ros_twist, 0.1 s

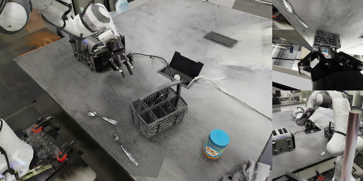R 549 -143 185, -23 -75 -62, 97 -19 -13, 39. Camera 67 -619 765, 52 46 -72, 66 -75 0

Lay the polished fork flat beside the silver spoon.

twist: {linear: {x: 0.097, y: -0.077, z: 0.033}, angular: {x: -0.10, y: 0.09, z: -0.11}}
gripper: {position: 0.033}
